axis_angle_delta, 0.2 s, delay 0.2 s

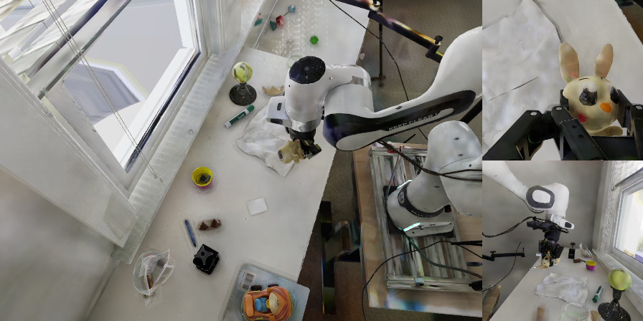R 394 -72 81, -12 -4 -99, -57 82 4, 48. Camera 533 399 915, 3 -45 -89, -100 -7 0

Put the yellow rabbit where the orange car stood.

position: 14.4 5.3 -0.8; rotation: 0.11 0.19 0.98 34.7; gripper: 0.9
